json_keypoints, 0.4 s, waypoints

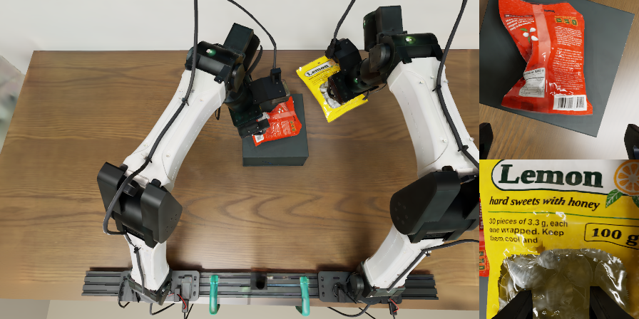R 464 -193 202, 33 18 -93, 49 -87 0, 34. L 393 9 202, 11 -37 -92, -96 -29 1, 89. Camera 68 35 794, 34 2 -94, 1 -100 -2
{"right": {"points": [423.9, -215.3, 312.8, 450.6, -169.8, 201.7, 476.7, -216.9, 201.8]}, "left": {"points": [379.4, 54.2, 312.8, 340.4, -6.8, 202.6, 444.7, 25.3, 202.0]}}

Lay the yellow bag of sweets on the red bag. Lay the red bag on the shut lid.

{"right": {"points": [385.2, -118.0, 299.9, 397.8, -66.6, 190.0, 431.4, -93.7, 189.7]}, "left": {"points": [329.5, 157.7, 323.1, 290.3, 96.2, 213.1, 395.7, 126.2, 213.4]}}
